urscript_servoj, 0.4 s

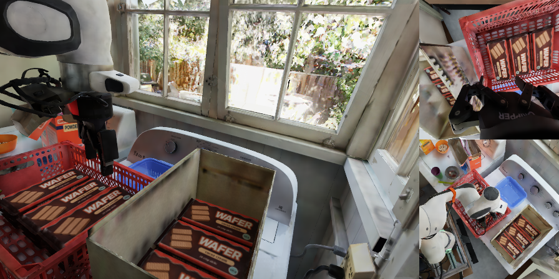R joints 4 -23 3 -155 -1 133 7, 382 41 225, -1 -2 -100, 2 100 -2, 88. Camera 240 -392 482, 70 60 -38, 68 -73 11
servoj([0.0646, -0.4018, 0.0524, -2.6977, -0.0089, 2.3132, 0.1240])
rq_move(1)

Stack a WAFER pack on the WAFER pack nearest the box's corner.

servoj([0.1229, -0.2345, 0.0500, -2.7668, 0.0046, 2.5555, -0.0435])
rq_move(0)
